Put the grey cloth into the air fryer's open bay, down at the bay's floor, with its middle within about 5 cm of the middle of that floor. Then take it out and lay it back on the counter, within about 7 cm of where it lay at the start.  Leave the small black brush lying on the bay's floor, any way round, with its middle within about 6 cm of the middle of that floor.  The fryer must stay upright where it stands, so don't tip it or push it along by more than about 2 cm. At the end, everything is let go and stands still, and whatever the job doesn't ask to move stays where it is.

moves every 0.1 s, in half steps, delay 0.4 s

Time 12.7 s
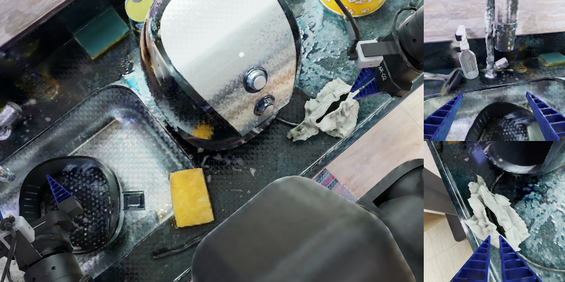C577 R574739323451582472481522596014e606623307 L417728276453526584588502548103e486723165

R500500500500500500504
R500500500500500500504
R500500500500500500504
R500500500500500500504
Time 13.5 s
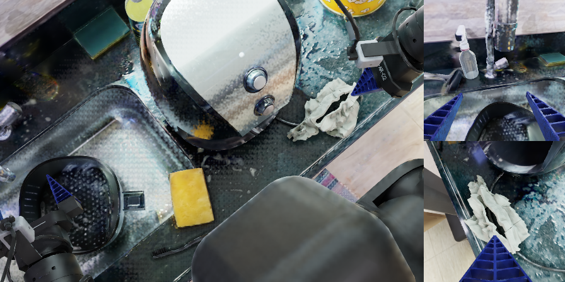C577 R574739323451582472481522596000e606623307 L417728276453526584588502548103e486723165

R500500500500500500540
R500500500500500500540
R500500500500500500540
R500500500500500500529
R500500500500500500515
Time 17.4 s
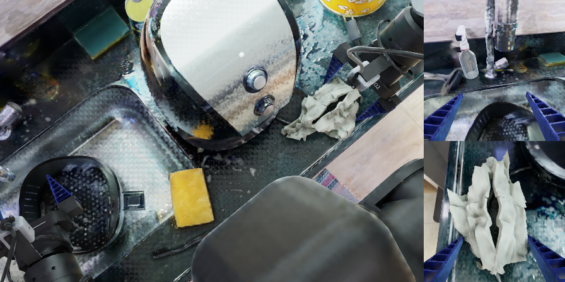C577 R573755324453579461438502579100e625656302 L417728276453526584588502548103e486723165

R498500499500500500488
R498500499500500500488
R500500500500500500488
R500500500500500500488
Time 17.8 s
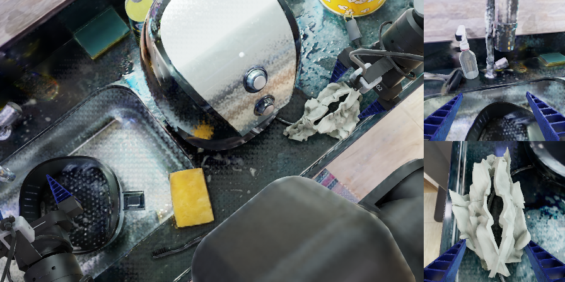C577 R574755324453579461438502579084e625656302 L417728276453526584588502548103e486723165

R500500500500500500488
R500500500500500500488
R500500500500500500488
R500500500500500500488
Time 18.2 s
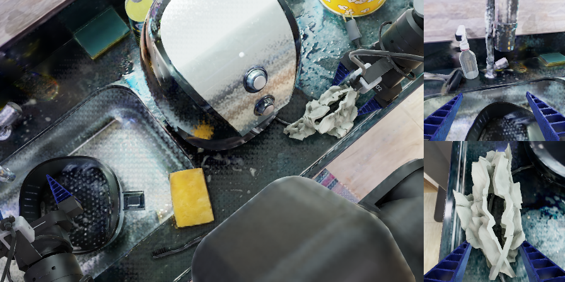C577 R574755323453579461438502579068e625656302 L417728276453526584588502548103e486723165

R500500500500500500488
R500500500500500500488
R500500500500500500488
R500500500500500500488
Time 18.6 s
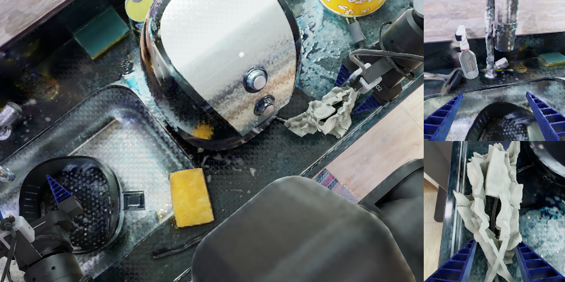C577 R573755323453579461438502578055e625656302 L417728276453526584588502548103e486723165

R500500500500500500488
R500500500500500500494
R500500500500500500494
R500500500500500500494
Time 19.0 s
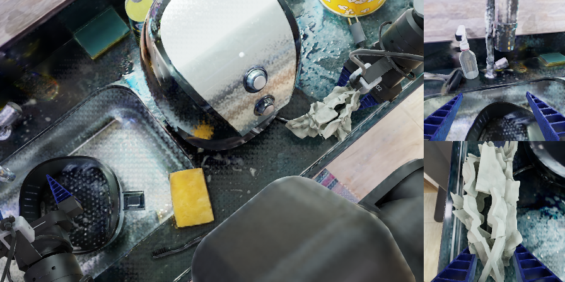C577 R573755323453579461438502579046e625656302 L417728276453526584588502548103e486723165

R500500500500500500504
hold
hold
hold
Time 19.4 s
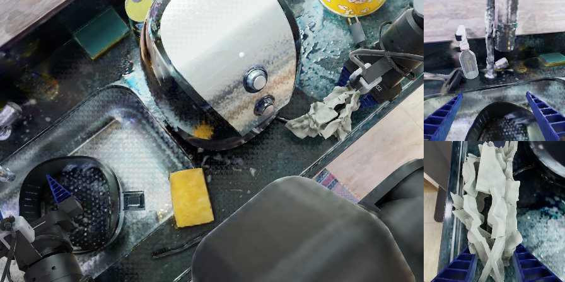C577 R573755323453579461438502579046e625655302 L417728276453526584588502548103e486723165

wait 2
R500496500
R500490500
R500482500
R498478499
R498474499
R498470499
R501480498
R501482498
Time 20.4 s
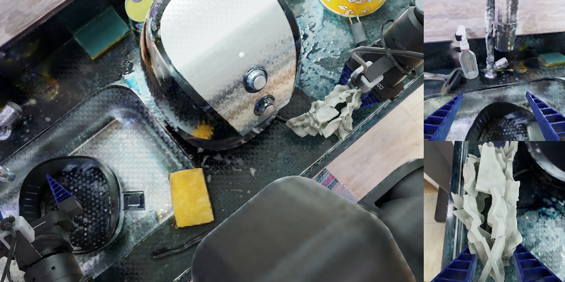C577 R574753324453579461438502579046e624653302 L417728276453526584588502548103e486723165

R500476497
R500482500
R503498495
hold
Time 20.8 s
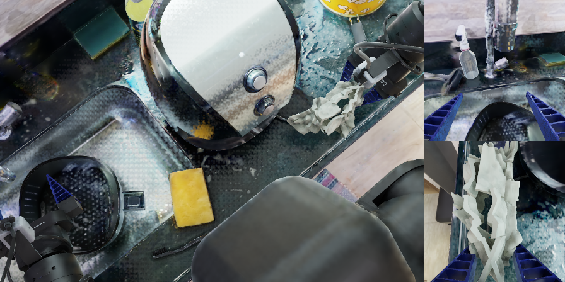C577 R573748324453579461438502579046e623646303 L417728276453526584588502548103e486723165

hold
hold
hold
hold
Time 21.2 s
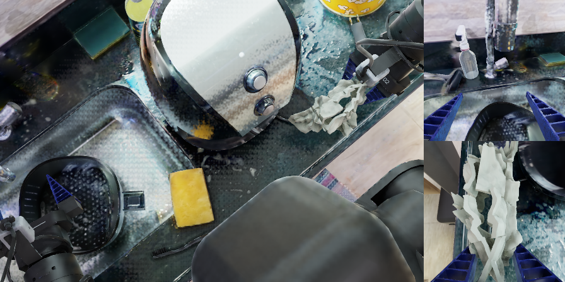C577 R574745324453579461438502579046e620640304 L417728276453526584588502548103e486723165

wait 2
R495490494495512497500
R490482486490524493500
R505490482491520489500
R502490480489522492500
R490486483486526492500
R493490485489520495500
R490492486488520496500
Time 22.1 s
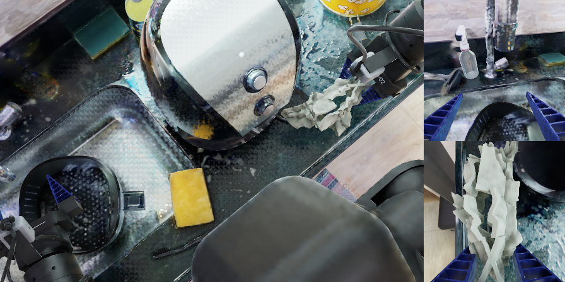C577 R571743322451579463447507584046e612632308 L417728276453526584588502548103e486723165

R485490482482526495500
R489494488485516497500
R490496483485516497500
R485494482481524496500
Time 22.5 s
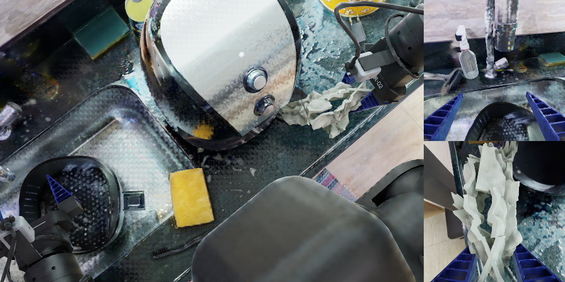C577 R570740319448578464461516591046e608627308 L417728276453526584588502548103e486723165

R490496486485518497500
R488498486484518498500
R480494483480524498500
R488496486485516497500
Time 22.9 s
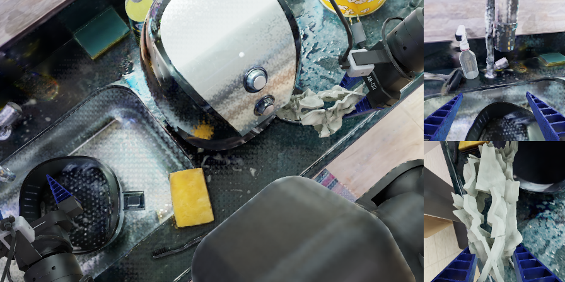C577 R567739316444575463476528593046e607627309 L417728276453526584588502548103e486723165

R488498486484516498500
R480496483480522498500
R485498487486518500500
R485498487486516500500
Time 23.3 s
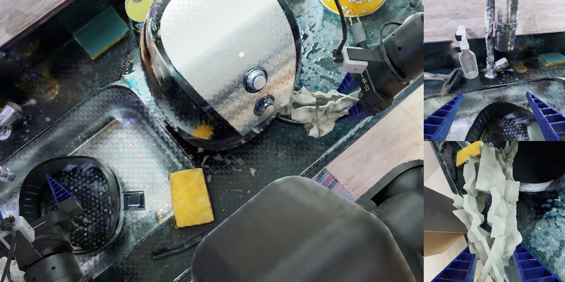C577 R564738313440571463490540591046e607627309 L417728276453526584588502548103e486723165

R480498486480522501500
R484496488484518501500
R484498488486518502500
R478498487482522502500
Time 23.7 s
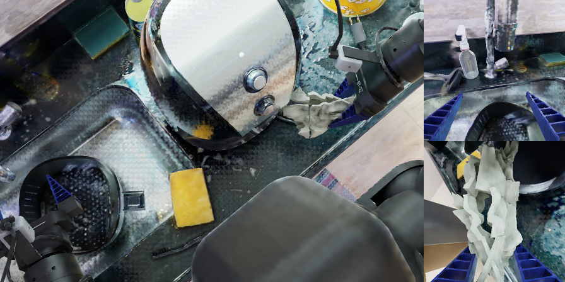C577 R561737311436567463502550587046e607628310 L417728276453526584588502548103e486723165

R479498488483518503500
R478498489485518504500
R475498490483522503500
R478498489485520504500
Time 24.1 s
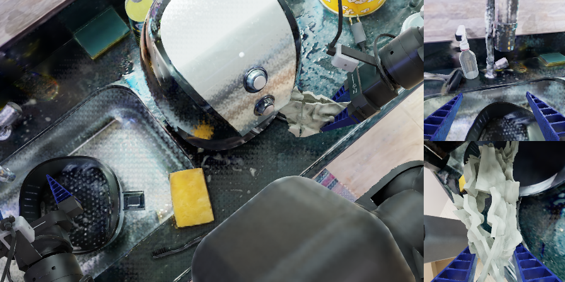C577 R557737309431563464512559580046e608629310 L417728276453526584588502548103e486723165

R477498491487518505500
R474500492484522506500
R474498492485520507500
R474498492485520507500
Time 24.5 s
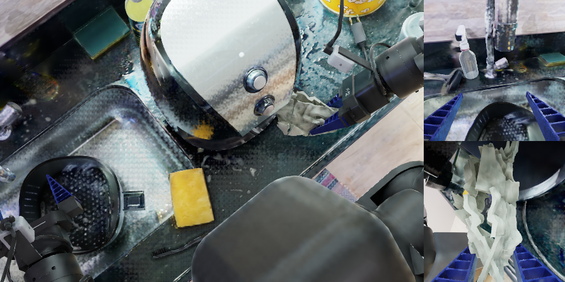C577 R552736306424557468523569568046e611633309 L417728276453526584588502548103e486723165

R470498494485520507500
R473500493487520508500
R472498495489520509500
R469498495487520508500
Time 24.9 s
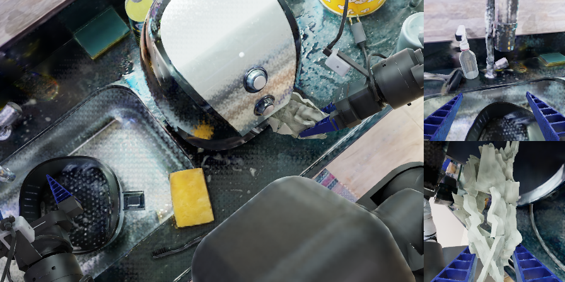C577 R547736305418550474529577557046e617637306 L417728276453526584588502548103e486723165

R470498494487520508500
R482498495494512505500
R481500499492512504500
R474502502491516506500
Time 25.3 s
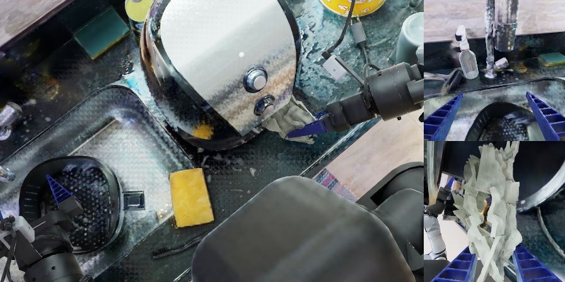C577 R541736304412544483533584544046e624644300 L417728276453526584588502548103e486723165

R468500500490518507500
R477498498492514504500
R477498501495514504500
R478500504495514504500
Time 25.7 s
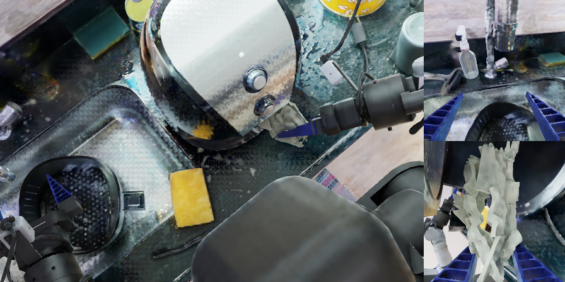C577 R537737303409540490534587535046e628649297 L417728276453526584588502548103e486723165

R478500504494514505500
R478500504497512505500
R479502502497510505500
R483500503498508503500
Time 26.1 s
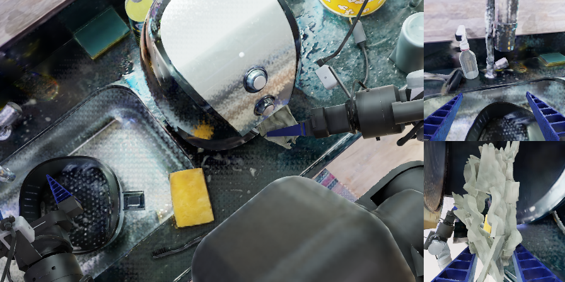C577 R532737304407536498535590527046e631655293 L417728276453526584588502548103e486723165

R485500504498508503500
R485500504498508503500
R487500505499506502500
R488500504499506502500
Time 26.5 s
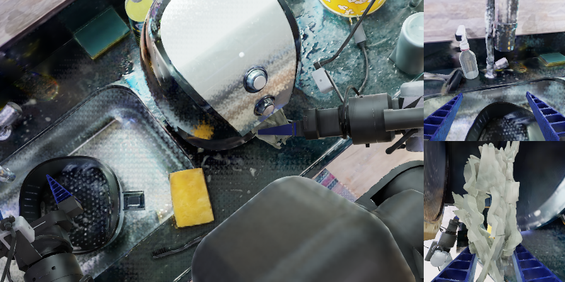C577 R528737305406534505534591521046e633660289 L417728276453526584588502548103e486723165

R488498504
R489498505499504502500
R489500505499506502500
R490500503499506502500
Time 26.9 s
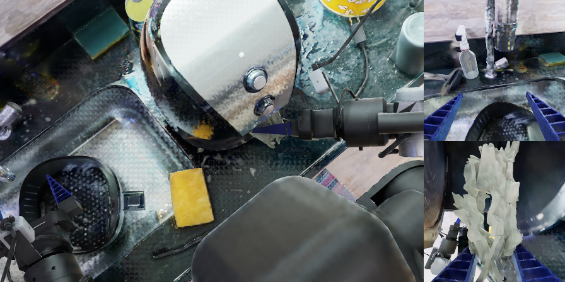C577 R525738306406533510534592518046e634664287 L417728276453526584588502548103e486723165

R488498504500504503500
R489500505500504503500
R490500503499506502500
R490500503
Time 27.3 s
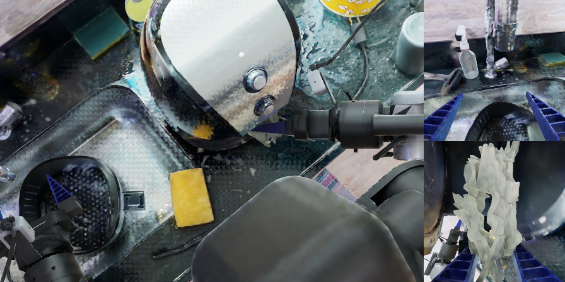C577 R524738306406533513534592517046e634666286 L417728276453526584588502548103e486723165

R488498504499504502500
R489500505499506502500
R492500501
hold
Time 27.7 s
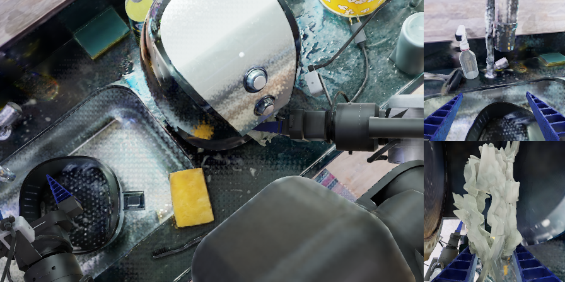C577 R522738307407532516534593515046e635669283 L417728276453526584588502548103e486723165

hold
hold
hold
hold
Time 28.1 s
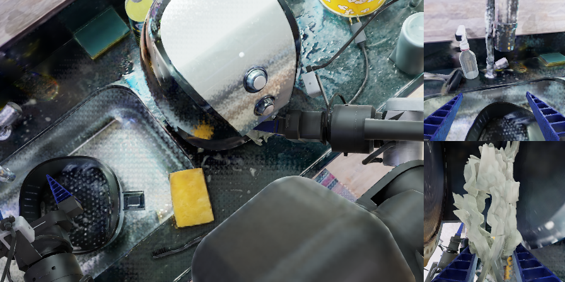C577 R520738308407531519534593513046e635672282 L417728276453526584588502548103e486723165

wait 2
R494502505497504500500
R489506509493506503500
R486504510493506503500
R488506511494508501500
R489504509494506501500
R490502507497506500500
R491504509
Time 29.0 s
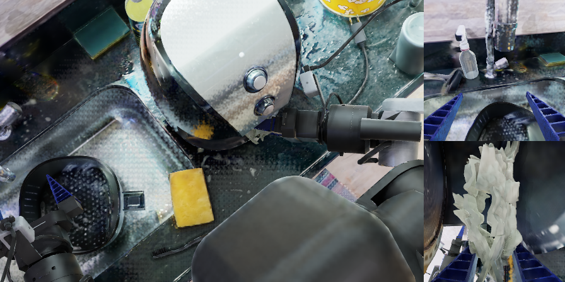C577 R518738309407531520533594510046e634674281 L417728276453526584588502548103e486723165

R500500500500500500500
R500500500
hold
R509500494
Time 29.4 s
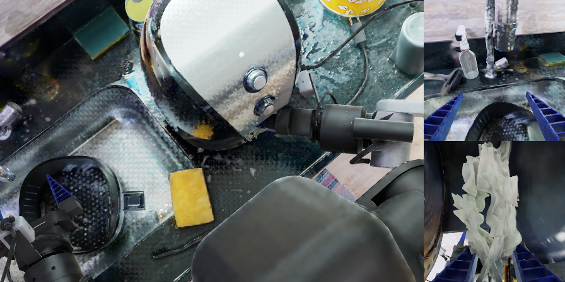C577 R516739310408530523533594506045e634677280 L417728276453526584588502548103e486723165

R509500494
R505502496
hold
hold
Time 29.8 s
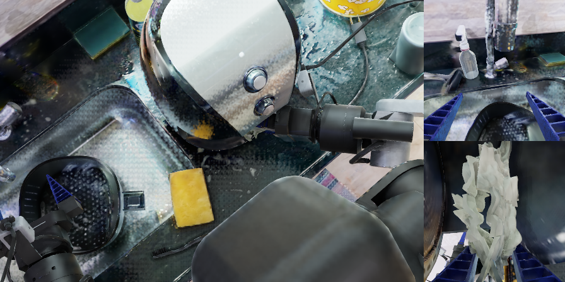C577 R516739310408530523532594506045e634677281 L417728276453526584588502548103e486723165

hold
R503502500497502500500
R503502500493502503500
R503502500492502504500
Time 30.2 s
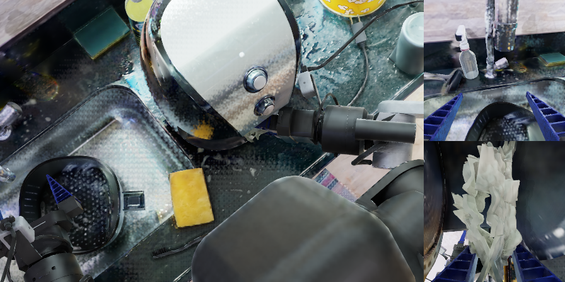C577 R517739310407530523532594506045e634677280 L417728276453526584588502548103e486723165

R503504500492502504500
R503504500492502504500
R502504497490502503500
R502506497494502501500
R501506498
R503506500
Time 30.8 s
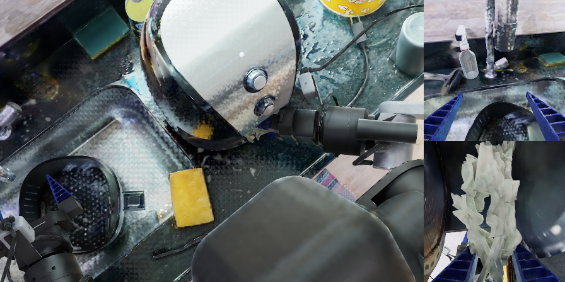C577 R517739309407528523529596502045e634677280 L417728276453526584588502548103e486723165

R503506500
R503506500
R503506500
R503504500
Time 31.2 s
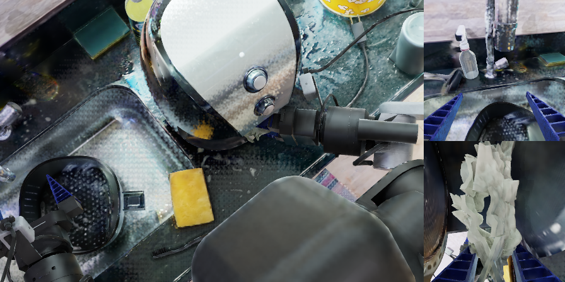C577 R517738309406527523528596499045e634677281 L417728276453526584588502548103e486723165

R503504500
R503506500
R503504500
R503504500
R503504500
R503504500
R500506500497500500500
R499506502
R495506504497504500500
R500500500500500500500
R500500500
R506502499
R508500499
R506500499
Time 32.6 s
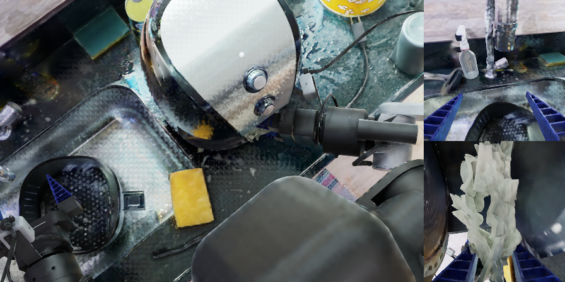C577 R517738309406527523527596498045e634678280 L417728276453526584588502548103e486723165

hold
hold
hold
R499496502498502499500
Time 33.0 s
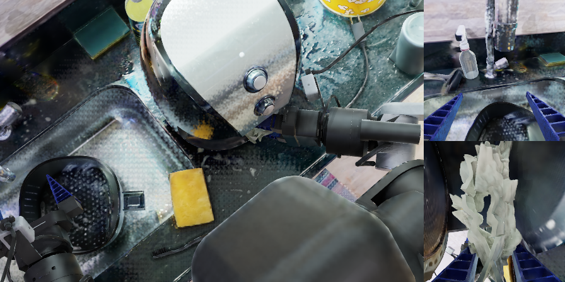C577 R518739309406527522527596498045e634676281 L417728276453526584588502548103e486723165

R496494502
R497494500
R497494500
R499496502
R499496502
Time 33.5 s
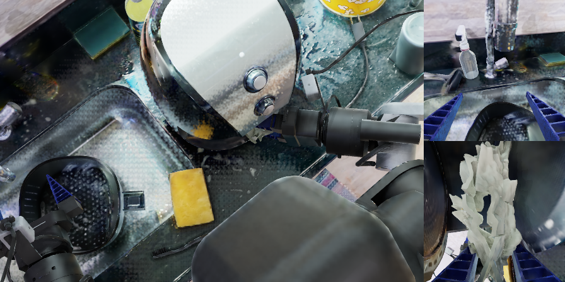C577 R518739309407528523528596498045e634676280 L417728276453526584588502548103e486723165

R499496502
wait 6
R494500501499502502500
R490500503496504502500
R488500504
R488500504500502500500
R493500503
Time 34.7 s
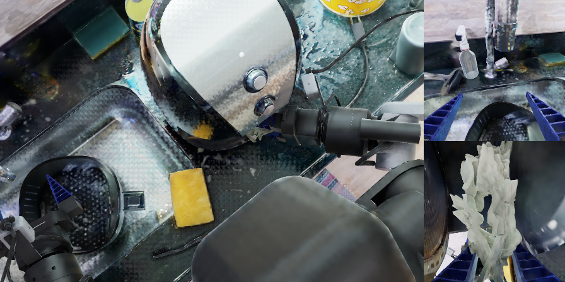C577 R518738309407528523528596497045e634676280 L417728276453526584588502548103e486723165

R493500503500502500500
R492500504
R490500503500504500500
R490500503
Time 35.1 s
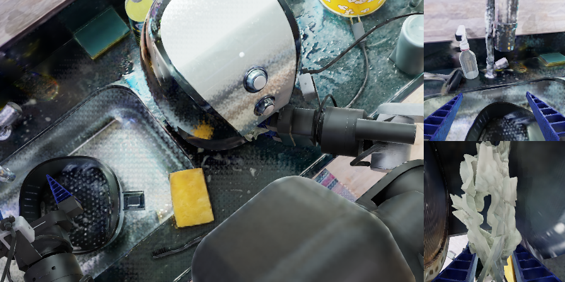C577 R516738310407527525527596495045e634679279 L417728276453526584588502548103e486723165

R490500503
R489502505500502500500
R489502505500504500500
R490500503
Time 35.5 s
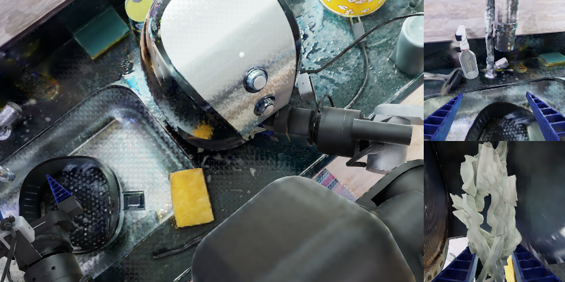C577 R515738311407527526527596495045e633681278 L417728276453526584588502548103e486723165

R492500504500504500500
R491500506
R492500504
R495500504
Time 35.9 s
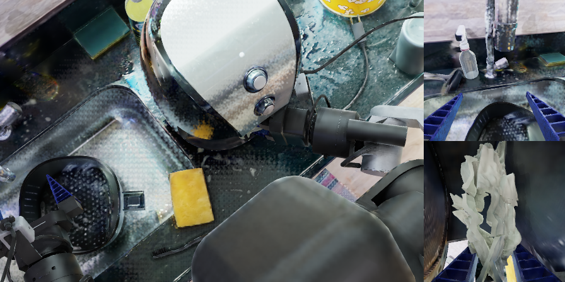C577 R513738311408527528527596494045e633683277 L417728276453526584588502548103e486723165

hold
hold
hold
hold
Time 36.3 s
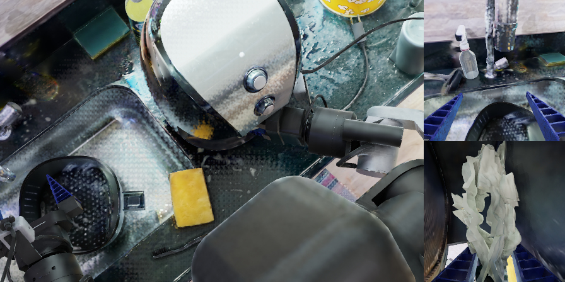C577 R511738312408527529526596494045e632685276 L417728276453526584588502548103e486723165

hold
hold
hold
hold
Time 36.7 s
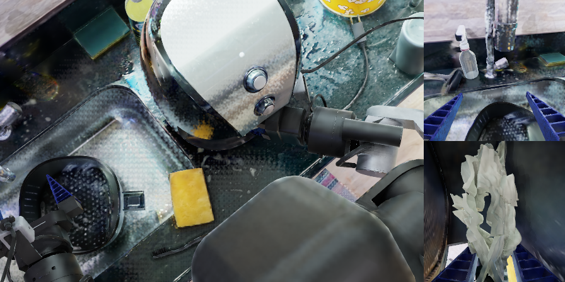C577 R511738312408527530526596494045e632685276 L417728276453526584588502548103e486723165

hold
R497500500500502500500
R496496502497504500500
R494496505
R494498505
R492498504499502502500
R492498504
R491498506499504502500
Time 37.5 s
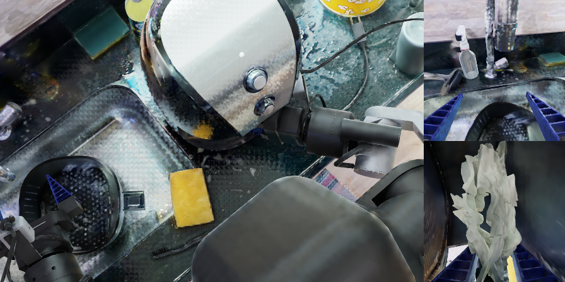C577 R511738313409527531527596493045e632687275 L417728276453526584588502548103e486723165

R491498506
R495498504
R498498503
hold
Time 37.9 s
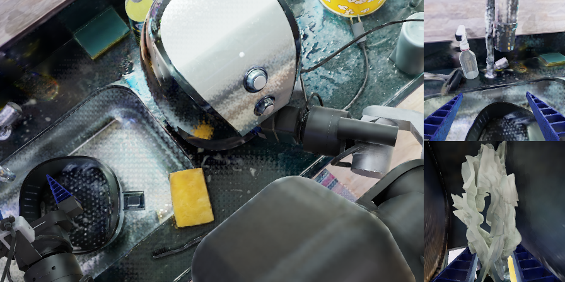C577 R509738313409527532526596492045e631688275 L417728276453526584588502548103e486723165

hold
hold
hold
hold
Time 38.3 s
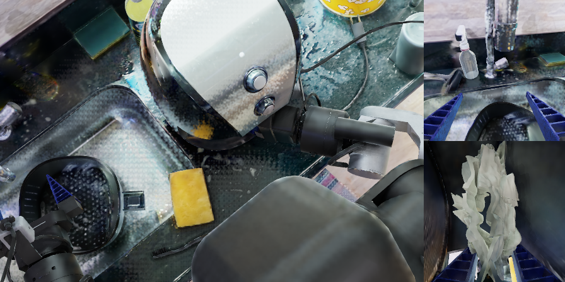C577 R508737314409527532525596491045e630690274 L417728276453526584588502548103e486723165

hold
hold
hold
hold
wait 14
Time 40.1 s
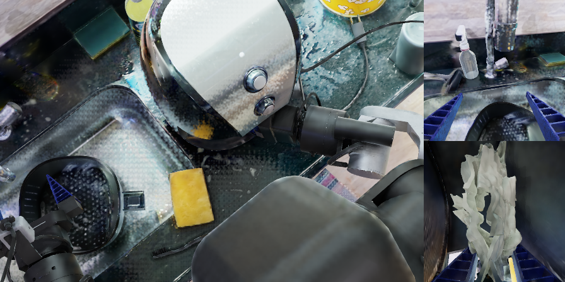C577 R508737314409527532526596491045e630690274 L417728276453526584588502548103e486723165

hold
hold
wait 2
R500500500500500500504
hold
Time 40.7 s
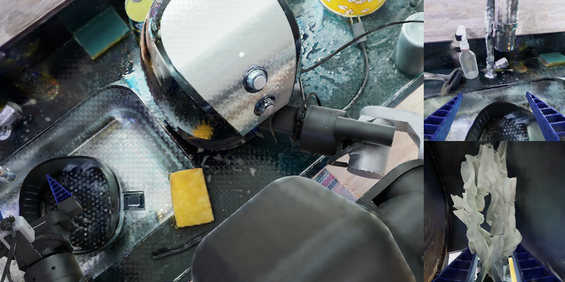C577 R508737314409527532526596491045e630690274 L417728276453526584588502548103e486723165

R500500500500500500504
hold
hold
R500500500500500500504
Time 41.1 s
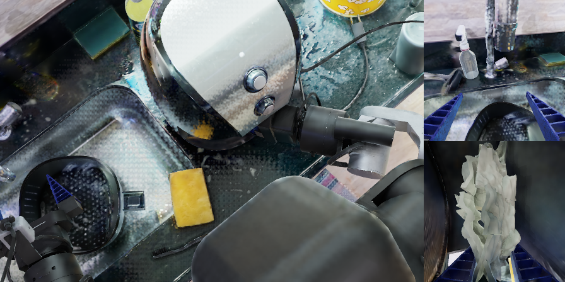C577 R508737314409527532526596491041e630690274 L417728276453526584588502548103e486723165

hold
hold
hold
hold
